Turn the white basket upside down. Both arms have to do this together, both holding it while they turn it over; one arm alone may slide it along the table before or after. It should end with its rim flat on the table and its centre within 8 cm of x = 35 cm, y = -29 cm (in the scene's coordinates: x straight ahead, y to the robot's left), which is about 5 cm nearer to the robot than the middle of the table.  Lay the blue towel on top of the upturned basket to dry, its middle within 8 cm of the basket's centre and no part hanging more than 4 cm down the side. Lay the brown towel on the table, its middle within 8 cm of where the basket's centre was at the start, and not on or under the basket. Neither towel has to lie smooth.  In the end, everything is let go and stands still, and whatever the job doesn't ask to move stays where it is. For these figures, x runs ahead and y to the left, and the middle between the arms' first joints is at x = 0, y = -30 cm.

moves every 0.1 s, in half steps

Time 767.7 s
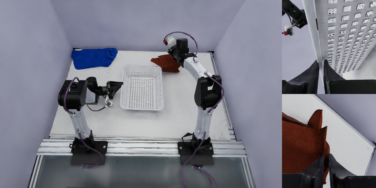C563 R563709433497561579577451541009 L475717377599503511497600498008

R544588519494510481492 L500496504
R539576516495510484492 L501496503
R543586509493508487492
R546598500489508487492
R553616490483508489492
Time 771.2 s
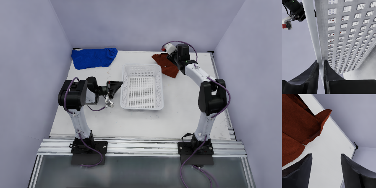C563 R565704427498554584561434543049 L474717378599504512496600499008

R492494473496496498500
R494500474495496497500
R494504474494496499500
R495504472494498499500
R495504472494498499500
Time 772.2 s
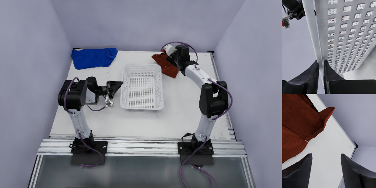C563 R564703423497555584559434546049 L474717378599504512496600499008

R502504501
hold
hold
R499502497504496500491
R498502492507490499491
R495500479514478499493
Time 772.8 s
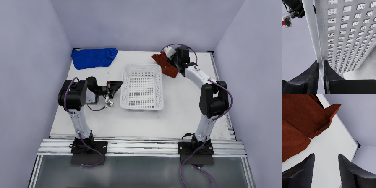C563 R564706422497557582558434548041 L474717378599504512496600499008

R490484476525468500500
R484468475534458500500
R483456482543454500500
R485454485546452500500
R484458484546450500500
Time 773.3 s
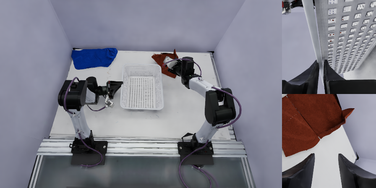C563 R562709411476548584545428553041 L474717378599504512496600499008

R477458483546448500500
R476458480546446500500
R474456477546446500500
R474456472546446500500
R474458468547444498500
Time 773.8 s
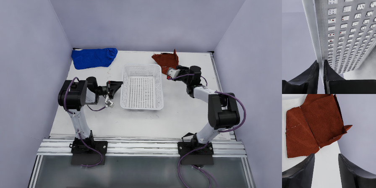C563 R559709404452533581529419550041 L474717378599504512496600499008

R473460465545444497500
R475464462545444497500
R474466459544444499500
R475470454542444498500
R476480453540444497500
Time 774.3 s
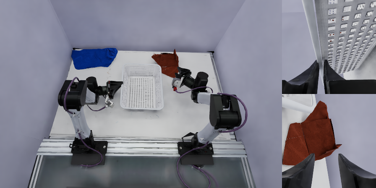C563 R557705397432518571517410540041 L474717378599504512496600499008

R475492450537444495500
R476504448532444495500
R478510445530444496500
R479512443530444496500
R475526441530444496500
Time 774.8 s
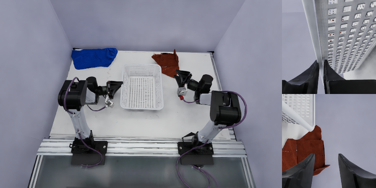C563 R553702388412507547503402521041 L474717378599504512496600499008

R469540440528444495500
R465554447522452496500
R466554457517462498500
R470552468513470500500
R473546474509476500500
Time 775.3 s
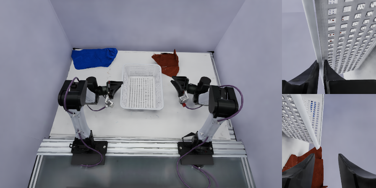C563 R549709381404504526498400507041 L474717378599504512496600499008

R476540480507480499500
R480532482504484500500
R484532487500486500500
R485536490497488501500
R484540491493488501500
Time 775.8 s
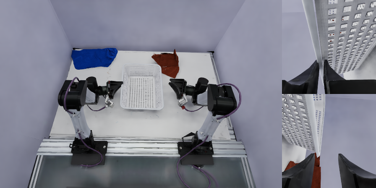C563 R546711379402504520496400499041 L474717378599504512496600499008

R485538494493488501500
R485536494492488502500
R488532496492490502500
R491530495489492503500
R495524497489494503500
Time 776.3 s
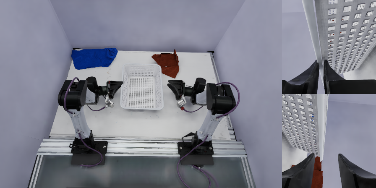C563 R544714378402505517495400497041 L474717378599504512496600499008

R496520498489494503500
R496518498489494503500
R496518498489494503500
R496516498489496503500
R496512498492496502500
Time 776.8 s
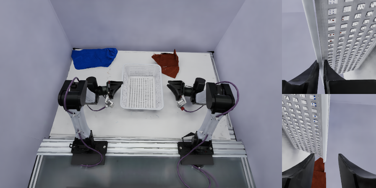C563 R544716378401504515496400500041 L474717378599504512496600499008

R496506498
hold
hold
hold
hold
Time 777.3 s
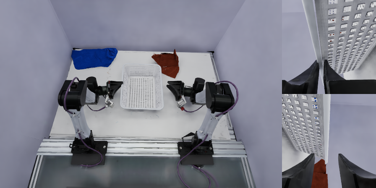C563 R544717377401504514496400502041 L474717378599504512496600499008

R493498501
R484498500
R474498502
R471500503
R475502505504506497500
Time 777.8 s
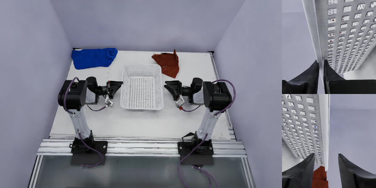C563 R539716377401503510497400503041 L474717378599504512496600499008

R481500506504510497500
R487502507504510497500
R488506505501512498500
R488508505501510498500
R488506505501510498500
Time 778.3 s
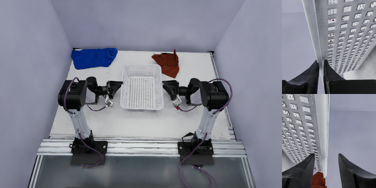C563 R535716377401503510497400502041 L474717378599504512496600499008

R494504506501510498500
R502504505501512498500
R506506506501512498484
R506506506501510498484
R505508503501510498489
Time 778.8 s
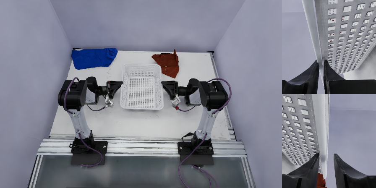C563 R534716377401503511497400502026 L474717378599504512496600499008

R505506503503508499500
R505504503503508499500
R503502504
R503500504501504498475
R501500503500502500475
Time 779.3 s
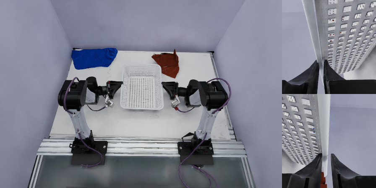C563 R534717377401503514497400501012 L474717378599504512496600499008

R500500500500500500484
R500500500500500500494
R500500500500500500493
R500500500500500500493
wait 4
R500478500 L500478500
R500456500 L500456500
R500432500496500500493 L500432500496502500493
R500410500494500499493 L500412500496502500493
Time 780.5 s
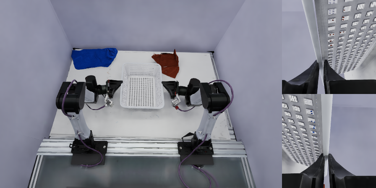C563 R534714377401504514497400503007 L474714378599504513496600497008

R500418500479500500493 L501420503482502499493
R502434501468500501493 L501436503469502499493
R501450503453500499493 L501452503454502500493
R500458500443500501493 L501460498444502499493
R500456496438500501493 L499458493441502500493
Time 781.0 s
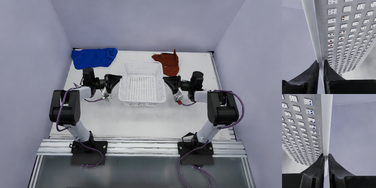C563 R534700377401506514497402522007 L474700378599506511496598478008

R502456492438500501493 L499458488439500499493
R501458489436500500493 L499462486436500500493
R500460487436500501493 L501464482436502500493
R501462485434500501493 L502466480436502500493
R502464480436500501493 L501470478436502500493
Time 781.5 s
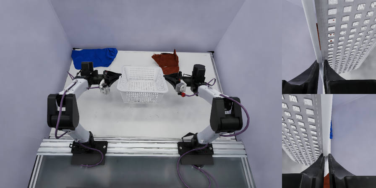C563 R534693376401510511497416554007 L474693377599510509496584446008

R502468479436500500493 L500474475436502500493
R502470476436500500493 L501478473437502498493
R502474476436500500493 L501482473437502498493
R503480474434500501493 L503492474435502494493
R504488475432502500493 L502500476432502495493
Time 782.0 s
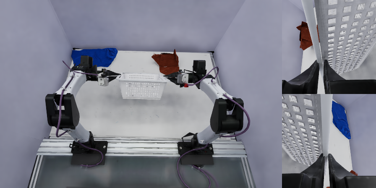C563 R534689374401513506497438578008 L474688374599515505495562422008

R503494477431502501493 L502506476432502495493
R502498479431502501493 L502508479432502495493
R502500479433500502493 L503510477435500494493
R502498480433500502493 L503508477435500494493
R502498480433500502493 L502506479435500494493
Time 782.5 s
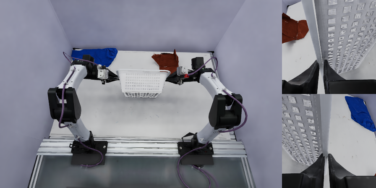C563 R533691371401515502497466594008 L473690372599516501495534406008

R502494480434500505493 L502502483435500494493
R502492480434500505493 L501500485435500494493
R501490482434500505493 L503498486435498494493
R501488482433502507493 L503494486435498494493
R501490485433502507493 L504498488434496496493
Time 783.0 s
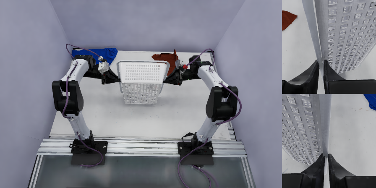C563 R533693370401516496497503600008 L473692370599515495496497400008

R500492487433502507493 L503500490434494496493
R501496489433502507493 L504506493434492496493
R501500489433504507493 L503510495434492496493
R501506489434506508494 L504518497434492496493
R501510489434508505494 L504524502434492496493
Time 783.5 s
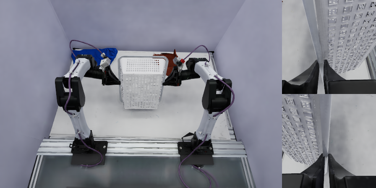C563 R533698369401515492498538592007 L473696368599515493499462407008

R502518492434510505494 L504536505434492496493
R502526496435512503494 L503542506434492496493
R501540498433512502494 L504552505434492496494
R501550503435514503494 L504560505434492496494
R502556505436512501494 L504564505435490499494
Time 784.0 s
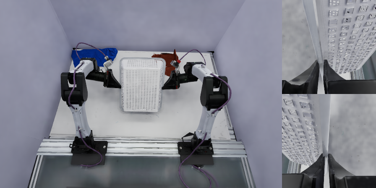C563 R533706368402515491503566575007 L473706368599514491502434424007

R502560505436512501494 L504566505436490500494
R502558508438512501494 L505568507438488501494
R502560505436512500494 L504572505436488501494
R503556504440512493514 L505572503440486506514
R502552505446514487500 L504568505446484512500
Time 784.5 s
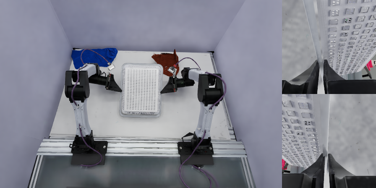C563 R533722367402517491511589544013 L473720368598517490511411455013

R502546505453514481500 L504562505452484517500
R502538508460514481492 L504554509462486520491
R501530514468514480490 L504544514470488522490
R501528514472512480493 L505536512474490522493
R501518510480508487500 L505520507482492516500
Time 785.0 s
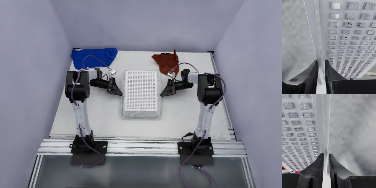C563 R534731368405531494529593521011 L472731368595529492527406479011

R499516506482506488500 L507516504485494515500
R499516502483504489500 L506514501485496515500
R496516503483504489500 L506512501488496514500
R496508503488504493500 L506506501491498509500
R495506504488502496500 L506506501492498507500
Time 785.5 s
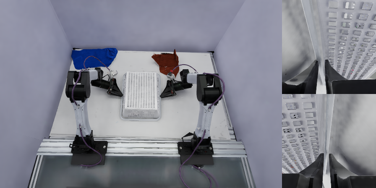C563 R535736368409540493539591511011 L472736368592538492537408488011

R497504505490502497500 L507506499492498507500
R495506504488502496500 L507510499491498509500
R494506506488502493500 L509512500491500509500
R496502507492500493500 L509510500494500506500
R496502507 L506506501
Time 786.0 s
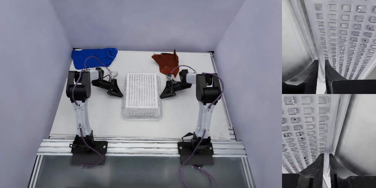C563 R535738367410543492543590504011 L472737368590543490543410494011

R499500506 L505504503
R499500506 L505502503
R499500506 L507502504
R499500506 L507502504
R500500504 L505502503
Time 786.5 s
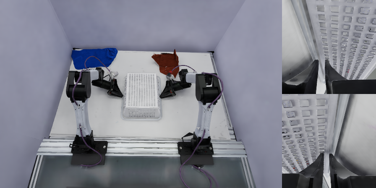C563 R534738368411544491544590503011 L472738368589544490544410495011

L505500503
L504500502
hold
hold
hold
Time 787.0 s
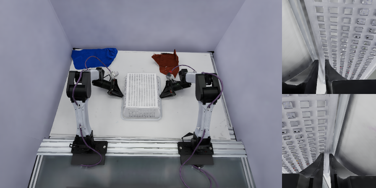C563 R534738368411544491544590503011 L473738368589544490544410494011

R504500502504500502507 L497500501499500497507
R508500502502500501507 L493500501499500497507
R522498501502500501506 L479498500498500499506
R534498500 L466494500
R549472494501500498518 L448472504492490502518
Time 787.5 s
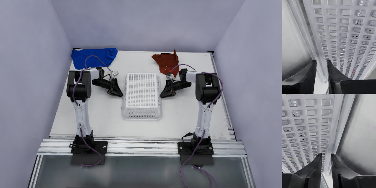C563 R535737368410543490543590506019 L472737369589544490543410493020

R561448492498502499518 L430454508490480506517
R562428490507500499540 L415432513485468510512
R553408486513496500540 L410408519483462514500
R536410483528490499540 L419408527483456518500
R527416487542486498523 L431426531480454521500
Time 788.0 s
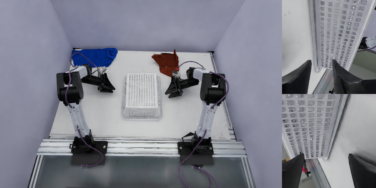C563 R545730367412546491544588514079 L458727375588547506547412508034

R523430492549486497512 L445458534474452522500
R522442494551484498500 L452484538472450521500
R523452492551486498500 L452498542474448522500
R525458488551486498500 L449500543476444523500
R524460486551486498500 L445496547478444524500
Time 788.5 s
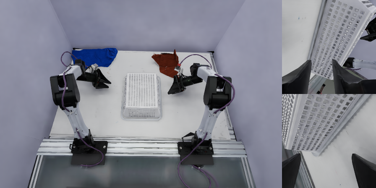C563 R548723367414550496543578545086 L451723382579558520550420534034

R523460492556484498500 L444492549479442525500
R522460494556484498500 L443494551479442525500
R522462494556484496500 L442494553481442526500
R522462494556486496500 L440496552481442526500
R522462494558486497500 L437494553481440526500
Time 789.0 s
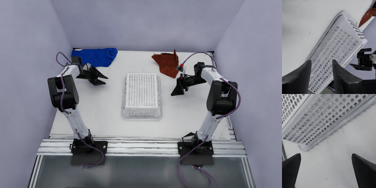C563 R552718366415553503538558572086 L445724390564570531545433559034

R521462495558484497500 L435488558484440525500
R522464498558484497500 L432480563487440527500
R520464497558484497500 L429474568489440528500
R521466495557484499500 L429474568490440531500
R521464495557484499500 L430478562488438530500
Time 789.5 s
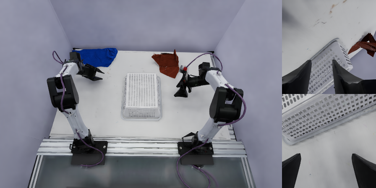C563 R555713367416553511530530590086 L436724400544581540532445577034

R520462497559484500500 L433486557485438528500
R516462495559484500500 L434492551481438526500
R515462494559484500500 L438498548478440524500
R512458495560482503500 L439508545475440525500
R512458495559482505500 L440518540472440526500
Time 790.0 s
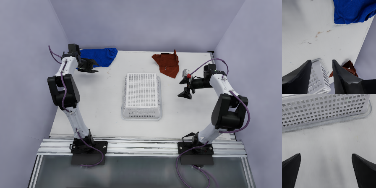C563 R560710367417553519520497598086 L428719411521588544512454588034

R505464496544486508500 L451522519475454521500
R502466492541488508500 L453518515478456520500
R498464492538488509500 L453516511481460519500
R498464487535490510500 L453512515483462518500
R500458491541488508500 L458510514484468516500
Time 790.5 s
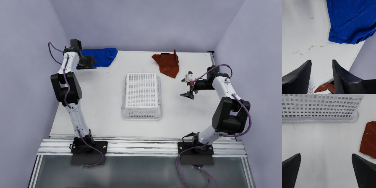C563 R562708367417551523512476596086 L423720416507592538497462592034

R501460489543488509500 L465512506485472515500
R499464488537488511500 L469512499488476514500
R500464487535490510500 L474512493489482512500
R498464487535490510500 L477512492492488511500
R497464485533492511500 L478508495494490511500
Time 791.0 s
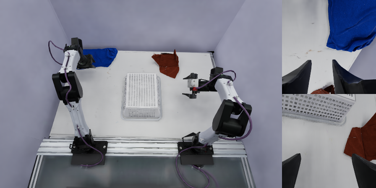C563 R564705368416547527503455589086 L421721417502594534489466593034

R495464484530496512500 L479508498494492511500
R495468484526500512500 L481508497495492509500
R494472485517502511500 L483508498497494510500
R493474492511502513500 L488506496497496505500
R492476493507502513500 L492504498
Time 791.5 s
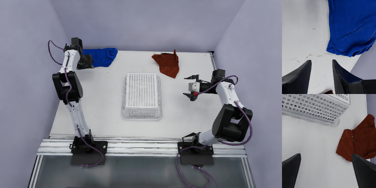C563 R565702367416545531500443582086 L419722417496594533487467594034

R491480491504502514500 L496502498
R492482489501502514500 L498502499
R492482489502502513500
R495486493500502509500
R494494494498500508500
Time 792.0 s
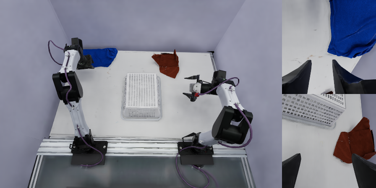C563 R564700366414540533503440580086 L419722417496595532487468594034

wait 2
R501506498
R503506499
R503506499
R500506500
R500506500
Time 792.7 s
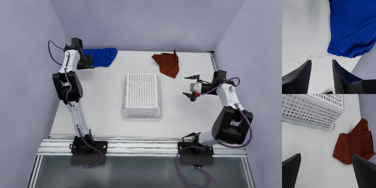C563 R564699366414538533504441580086 L419722417496595532487468594034

R502504501
hold
hold
hold
hold
